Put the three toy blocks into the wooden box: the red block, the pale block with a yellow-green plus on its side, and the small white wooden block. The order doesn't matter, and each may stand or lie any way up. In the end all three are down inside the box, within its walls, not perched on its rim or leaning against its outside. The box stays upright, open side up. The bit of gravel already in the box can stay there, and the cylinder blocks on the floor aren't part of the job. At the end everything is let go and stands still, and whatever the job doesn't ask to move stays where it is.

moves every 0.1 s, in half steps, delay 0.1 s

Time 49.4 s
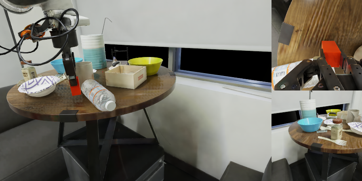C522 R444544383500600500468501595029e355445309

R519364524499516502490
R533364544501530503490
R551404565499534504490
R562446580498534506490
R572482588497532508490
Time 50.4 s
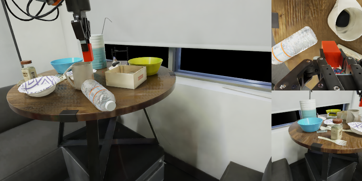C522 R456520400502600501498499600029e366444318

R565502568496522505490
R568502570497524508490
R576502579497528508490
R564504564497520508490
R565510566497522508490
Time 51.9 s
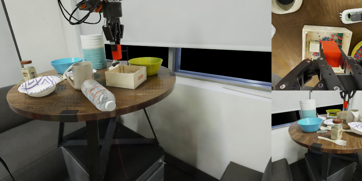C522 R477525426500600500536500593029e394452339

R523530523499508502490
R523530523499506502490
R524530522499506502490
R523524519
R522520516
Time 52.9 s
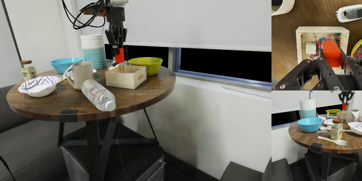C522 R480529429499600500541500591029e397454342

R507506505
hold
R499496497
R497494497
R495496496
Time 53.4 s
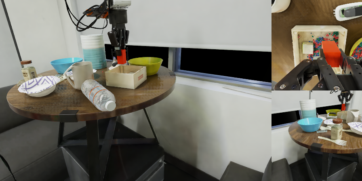C522 R481531430499600500541500591029e399455344

R496498494
R496498494
R496498494
R496498494
R496498494
R496498494
R492520493
R489542490
R488562491
R492568493
R493564495
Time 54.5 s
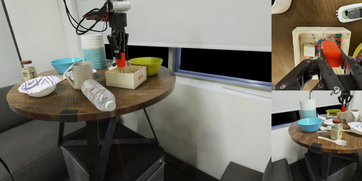C522 R480535429498600499541502591029e399455343

R496544499
R500536500
R501530503
R501528503
R503528503
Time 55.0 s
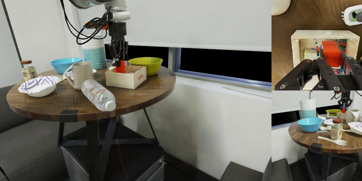C522 R479542428498600499541502591029e399455343

R503528503
R503528503
R505530504
R504526506
R504520506
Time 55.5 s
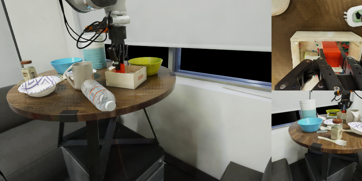C522 R479546428498600499541502591029e399455343

R506516506
R505512508
R505512508
R505512508501500496514
R504512506501500498513
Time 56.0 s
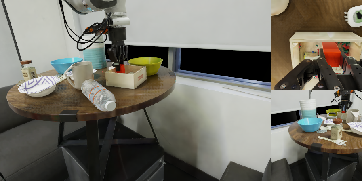C522 R479547428499600499541501591029e399455343

R502508505501500498513
R501504503500502500507
hold
hold
hold
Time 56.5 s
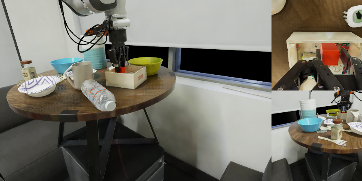C522 R479548429499600500540501591042e399455344

hold
hold
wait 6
R500456500
R500412500
R500368500500500500528
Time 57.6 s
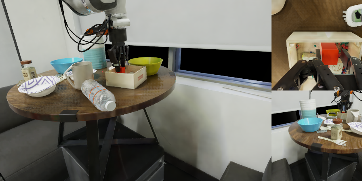C522 R480547429500600500541500591042e399455344

R497338497500500500528
R495376496500500500525
R493426495499498502516
R492474497499498504507
R494500498
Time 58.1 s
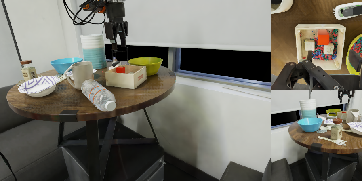C522 R480525429502600500541499591070e396454342

R496506499
R496504501
hold
hold
R499498504
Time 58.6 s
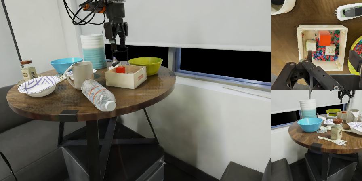C522 R480525428500600499541501591070e396454342

hold
hold
hold
hold
hold
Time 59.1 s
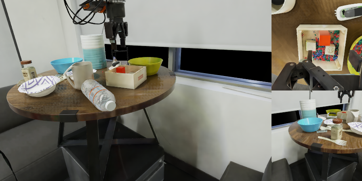C522 R480525428500600499541501591070e397454343

hold
hold
hold
hold
hold
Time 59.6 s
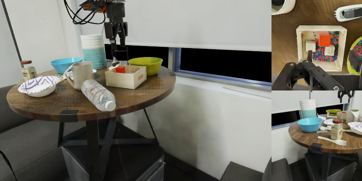C522 R480525429500600499541501591070e397454343

hold
hold
hold
hold
hold
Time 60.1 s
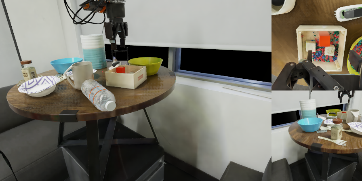C522 R480525429499600499541501591070e397454343

done
